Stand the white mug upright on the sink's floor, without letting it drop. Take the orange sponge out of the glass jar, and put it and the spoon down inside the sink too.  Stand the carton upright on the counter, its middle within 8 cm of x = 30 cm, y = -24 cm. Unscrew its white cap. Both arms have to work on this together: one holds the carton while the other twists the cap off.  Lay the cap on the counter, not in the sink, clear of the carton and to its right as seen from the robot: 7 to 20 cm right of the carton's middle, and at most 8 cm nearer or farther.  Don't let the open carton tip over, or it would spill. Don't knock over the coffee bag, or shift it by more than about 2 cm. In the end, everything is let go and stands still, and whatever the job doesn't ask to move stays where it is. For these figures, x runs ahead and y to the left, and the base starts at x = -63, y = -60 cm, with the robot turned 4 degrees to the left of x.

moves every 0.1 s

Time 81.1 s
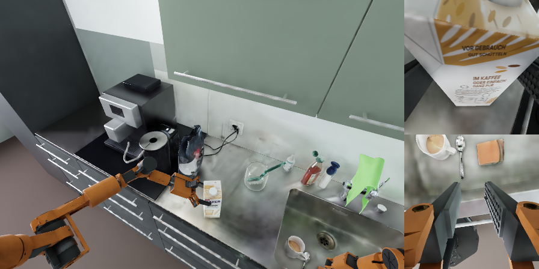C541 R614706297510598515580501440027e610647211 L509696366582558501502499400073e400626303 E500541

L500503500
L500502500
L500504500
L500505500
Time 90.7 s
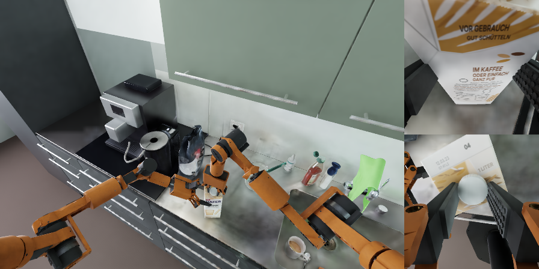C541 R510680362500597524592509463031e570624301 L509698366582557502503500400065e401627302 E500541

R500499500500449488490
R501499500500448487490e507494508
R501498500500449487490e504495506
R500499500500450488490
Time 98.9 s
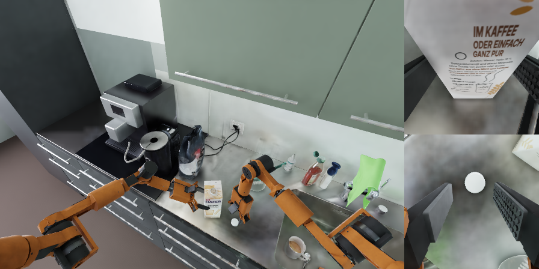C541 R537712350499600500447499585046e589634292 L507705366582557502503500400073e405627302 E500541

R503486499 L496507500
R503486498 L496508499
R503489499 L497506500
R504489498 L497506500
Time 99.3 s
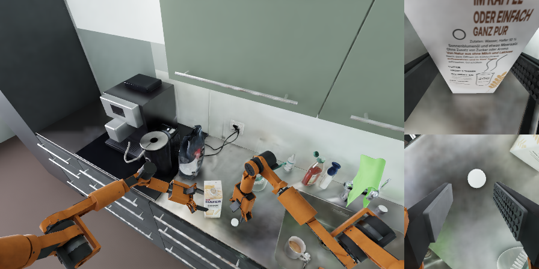C541 R538707349499600500447499585046e590634293 L506708366582557502503500400073e407627302 E500541

R505488498 L497507500
R505487498 L497508499
R505487498 L496508499
R504489498 L497506500
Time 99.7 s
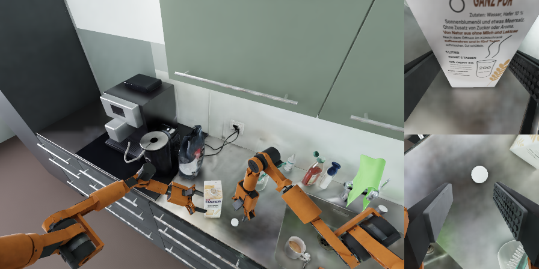C541 R540702348499600500447499585046e592634293 L504712366582558502503499400073e408626303 E500541

R503495499 L496508500
L494512500
L495510500
L494508500
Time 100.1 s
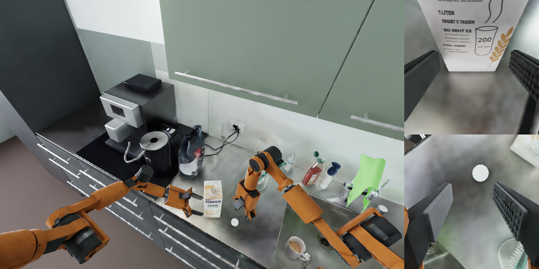C541 R540701348499600500447499585046e593634293 L500717365581558502503499400073e411624305 E500541

L492508500
L493507500
L492503501e505491507
L488501501
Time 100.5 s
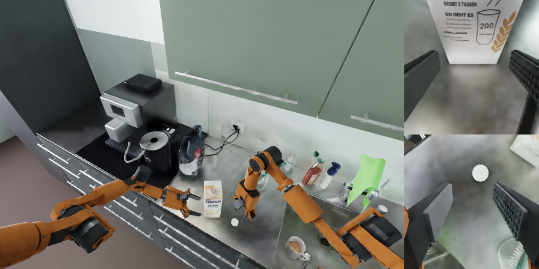C541 R540701348499600501447499585046e593634293 L497719366582558502503499400073e413620308 E500541

L486501501
L488502500
L488500500
L487499499
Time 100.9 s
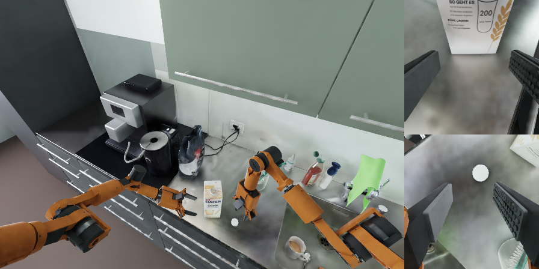C541 R540701348499600500447499585046e593634293 L492719366582557502503500400073e410621307 E500541

L485499499
L485500498
L490500499
L494495500
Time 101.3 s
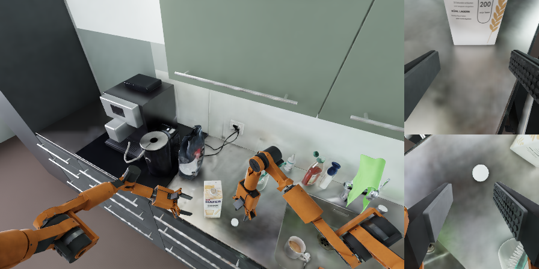C541 R540701348499600500447499585046e593634293 L487718366582558502503500400073e402625304 E500541

L492491499e486510488
L490490499e484510487
L491491499
L495494500
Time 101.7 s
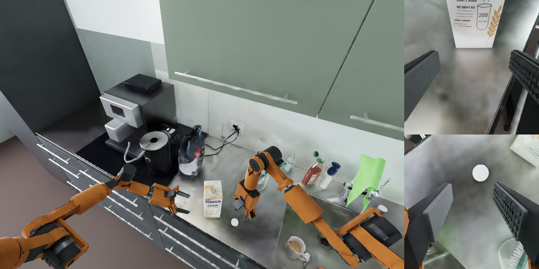C541 R540701348499600500447499585046e593634293 L484713366582557503503500400073e396628300 E500541

L495495499
L494493499
L493493499
L495493499
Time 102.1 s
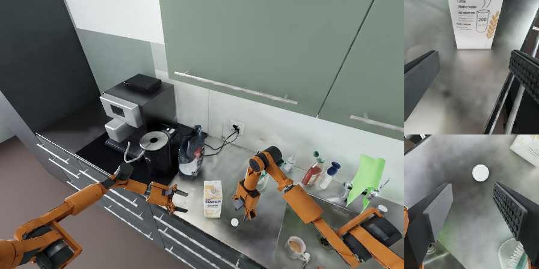C541 R540701348499600500447499585046e593634293 L482710366582557503503500400073e392629298 E500541

L495494500
L496495500
L497496500
L497496499
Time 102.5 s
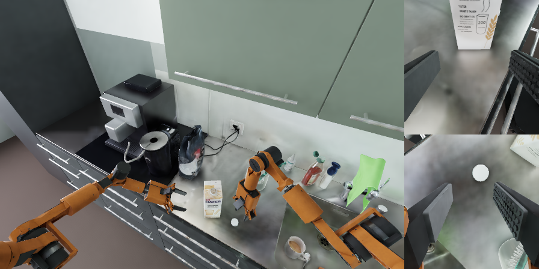C541 R540701348499600500447499585046e593634293 L481708366582557503503500400073e390629297 E500541

L497496499
L497496500
L498496500
L498496500
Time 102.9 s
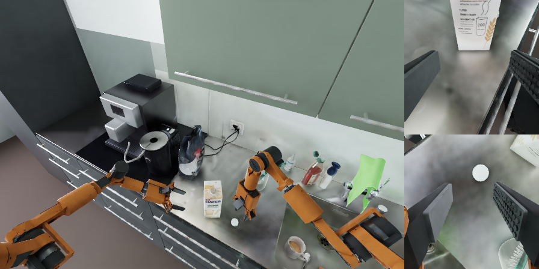C541 R540701348499600500447499585046e593634293 L480706366582557503503500400073e388629297 E500541

L498496500
L497496500
L497496499
L497497499
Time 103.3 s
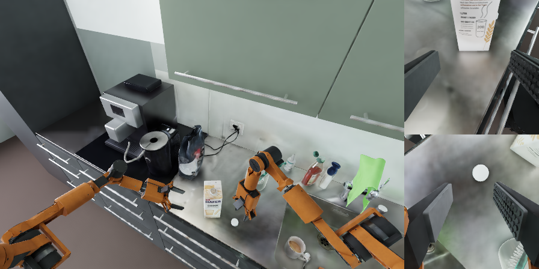C541 R540701348499600500447499585046e593634293 L479705366582557503503500400073e386629296 E500541

L498497500
L498496500
L498496500
L498498500
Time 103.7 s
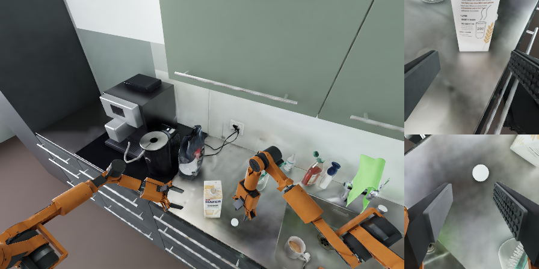C541 R540701348499600500447499585046e593634293 L478703366582557503503500400073e385629296 E500541

hold
hold
hold
hold
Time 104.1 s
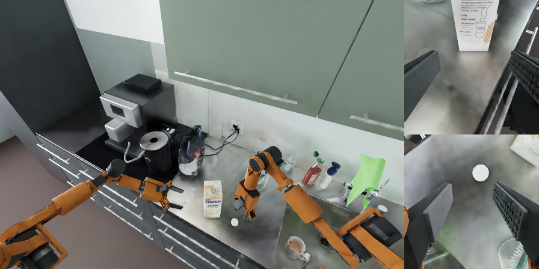C541 R540701348499600500447499585046e593634293 L478703366582557502503500400073e385629296 E500541

hold
hold
hold
hold
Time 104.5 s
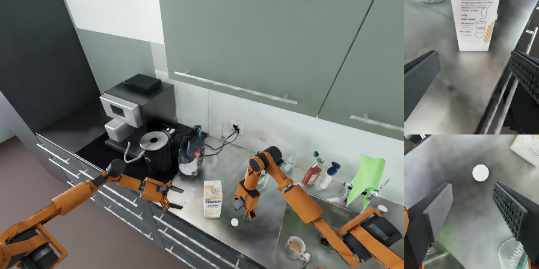C541 R540701348499600500447499585046e593634293 L478703366582557502503500400073e385629296 E500541

hold
hold
hold
hold
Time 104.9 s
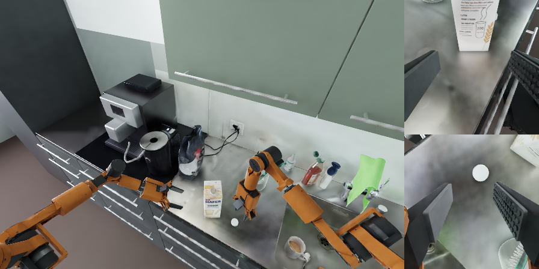C541 R540701348499600500447499585046e593634293 L478703366582557502503500400073e385629296 E500541

done
